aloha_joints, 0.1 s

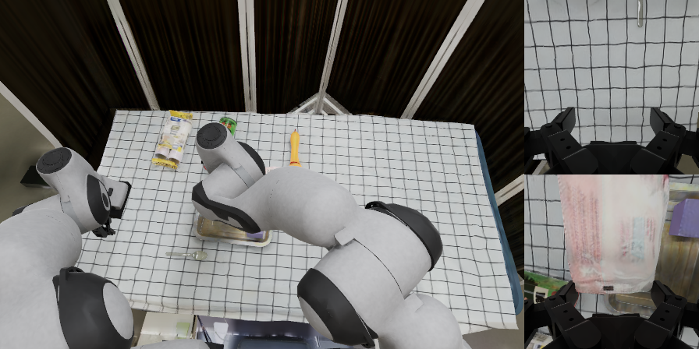R joints 42 25 -3 -110 -8 140 89, 509 155 128, 14 -2 -99, -99 -3 -14, 82. L joints 12 -7 18 -149 3 142 77, 377 464 150, 0 0 -100, -100 8 0, 85. Camera 50 30 1077, 46 2 -89, 4 -100 -1
[0.202, -0.116, 0.318, -2.600, 0.054, 2.487, 1.345, 1.00, 0.736, 0.442, -0.044, -1.918, -0.135, 2.452, 1.557, 0.96]

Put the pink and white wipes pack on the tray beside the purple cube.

[0.202, -0.116, 0.318, -2.600, 0.054, 2.487, 1.345, 1.00, 0.801, 0.508, -0.057, -1.810, -0.153, 2.384, 1.704, 0.82]
